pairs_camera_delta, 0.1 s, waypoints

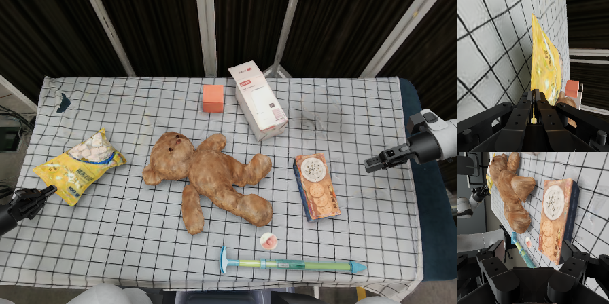R 384 39 734, -85 37 37, 48 23 85, 75. L -527 116 791, 54 -48 69, 29 -67 -69, 2. Camera 841, 1 -37 -93

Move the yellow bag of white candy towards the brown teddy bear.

R: position x=+0 y=+0 z=+0 rotation rx=+0.1 ry=-0.3 rz=-0.1 grip=-1 | L: position x=+1 y=+1 z=+1 rotation rx=+0.2 ry=+0.1 rz=-0.4 grip=+40
